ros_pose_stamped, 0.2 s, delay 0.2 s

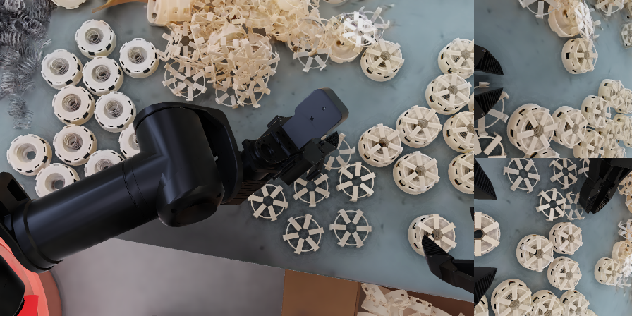R 362 -288 81, 45 36 -82, 62 -78 0, 76. L 490 -106 17, 50 -50 -71, -71 -71 0, 15. Camera 258 1 745, 22 4 -97, 17 -98 0
right_pose: {position: {x: 0.3622, y: -0.2877, z: 0.0811}, orientation: {x: -0.901, y: -0.314, z: -0.284, w: 0.099}}
right_gripper: {position: 0.0758}
left_pose: {position: {x: 0.4900, y: -0.1062, z: 0.0175}, orientation: {x: 0.853, y: -0.354, z: 0.355, w: 0.146}}
left_gripper: {position: 0.0147}

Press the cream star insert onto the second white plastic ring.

right_pose: {position: {x: 0.3622, y: -0.2877, z: 0.0811}, orientation: {x: -0.901, y: -0.313, z: -0.284, w: 0.099}}
right_gripper: {position: 0.0763}
left_pose: {position: {x: 0.4900, y: -0.1069, z: 0.0185}, orientation: {x: 0.852, y: -0.355, z: 0.354, w: 0.150}}
left_gripper: {position: 0.0000}
